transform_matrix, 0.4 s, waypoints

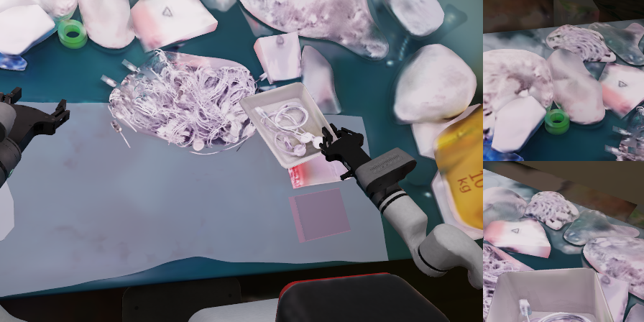R 396 -232 181, 83 20 -51, 38 -88 27, 13. L 419 328 225, 78 -21 -60, -26 -97 0, 64. Camera 153 197 858, 24 -30 -92, -8 -95 29
right matrix: 0.399 0.382 0.834 0.396 0.420 -0.884 0.205 -0.232 0.816 0.268 -0.513 0.181; gripper: 0.013
left matrix: 0.574 -0.258 0.777 0.419 -0.156 -0.966 -0.205 0.328 0.804 -0.004 -0.595 0.225; gripper: 0.064

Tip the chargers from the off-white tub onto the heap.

right matrix: 0.387 0.438 0.811 0.450 0.640 -0.761 0.105 -0.220 0.664 0.479 -0.575 0.213; gripper: 0.000
